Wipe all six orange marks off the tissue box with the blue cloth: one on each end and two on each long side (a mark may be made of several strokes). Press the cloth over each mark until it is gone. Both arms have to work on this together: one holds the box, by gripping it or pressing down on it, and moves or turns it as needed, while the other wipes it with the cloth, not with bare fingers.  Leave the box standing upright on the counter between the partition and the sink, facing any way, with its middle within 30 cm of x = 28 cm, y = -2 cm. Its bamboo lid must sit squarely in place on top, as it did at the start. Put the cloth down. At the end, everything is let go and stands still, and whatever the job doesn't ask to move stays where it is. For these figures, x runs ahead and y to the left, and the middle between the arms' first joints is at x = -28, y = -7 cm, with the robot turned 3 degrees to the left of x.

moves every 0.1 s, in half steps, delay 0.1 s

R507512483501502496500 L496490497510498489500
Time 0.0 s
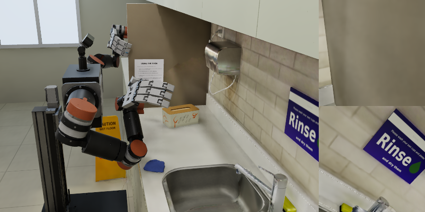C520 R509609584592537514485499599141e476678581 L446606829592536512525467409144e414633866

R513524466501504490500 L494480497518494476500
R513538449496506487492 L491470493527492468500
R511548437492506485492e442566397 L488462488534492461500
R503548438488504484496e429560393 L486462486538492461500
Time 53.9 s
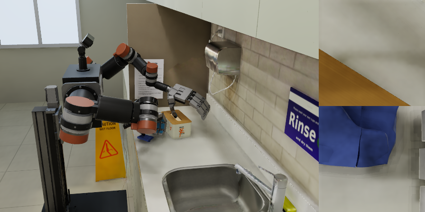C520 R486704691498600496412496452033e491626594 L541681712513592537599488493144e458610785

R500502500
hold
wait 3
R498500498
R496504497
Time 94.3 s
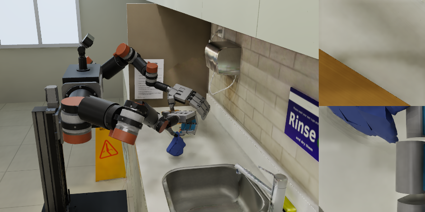C520 R530683634506599488414499450000e481608535 L541681712513592537599488493144e458610785

R519528509475494490500
R513532522475494492500
R508528527477496495500
R508522527479498495500
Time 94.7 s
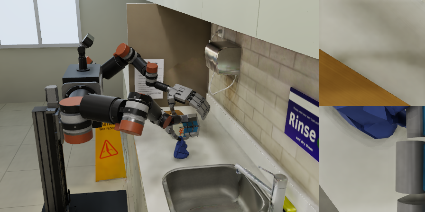C520 R534689637512595470415494448000e484603547 L541681712513592537599488493144e458610785

R507516521485498494500
R504514517489496494500
R503508508492498499500
hold
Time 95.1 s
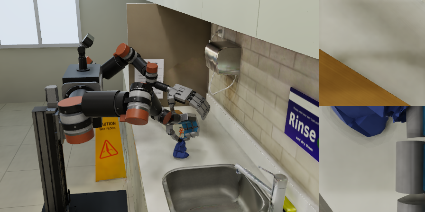C520 R535692640515591462416492447000e485599557 L541681712513592537599488493144e458610785

hold
hold
hold
R496486499508502501500
R494474501516504504500
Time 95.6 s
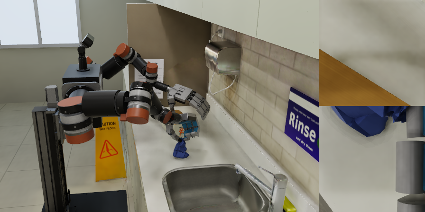C520 R534691640515592464415493447000e485599555 L541681712513592537599488493144e458610785

R492460499521506507500
R488450496527508510500
R479464481523506507500
R469482465518504505500
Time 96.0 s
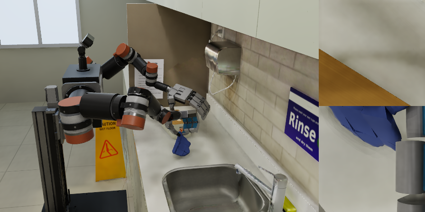C520 R532683639509597478414496450000e483601546 L541681712513592537599488493144e458610785

R466494459514504504500
R464500458510504501500
R467502461508504501500
R471502465508502503500
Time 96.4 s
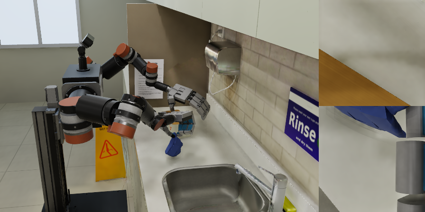C520 R524681630506599488412500452000e477603533 L541681712513592537599488493144e458610785

R478502472
R483502479504502501500
R492500489
R499500496
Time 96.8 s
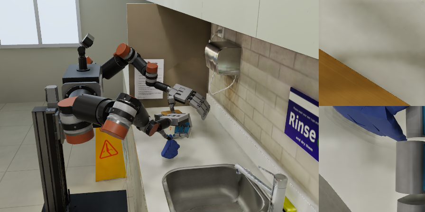C520 R520682626505599491412500453000e474601529 L541681712513592537599488493144e458610785

hold
hold
hold
hold
